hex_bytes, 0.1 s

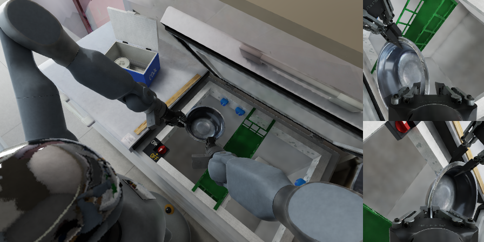R 115 810 340, -4 77 64, -7 -64 77, 9. L 27 810 417, 61 79 5, -79 61 -6, 30. Camera 883, 0 88 48, 100 0 0

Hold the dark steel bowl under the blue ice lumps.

800800800800800800FAD801804728800800800B63
